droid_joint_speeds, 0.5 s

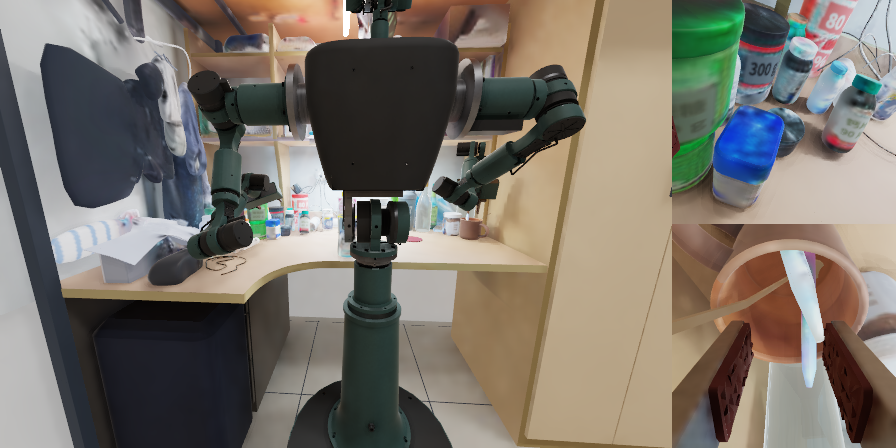R joints 146 -111 111 84 -38 -107 -3, 510 -482 134, 36 -14 -92, 34 94 -1, 28. L joints -56 -98 112 -149 24 49 -23, 405 407 173, 93 -2 -36, 11 -94 33, 86. Camera -646 57 304, 98 6 -20, 6 -100 0

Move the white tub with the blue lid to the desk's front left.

[0.07, 0.02, -0.15, 0.32, -0.06, -0.42, -0.11, 0.31, 0.00, 0.00, 0.00, 0.00, 0.00, 0.00, 0.00, 0.00]
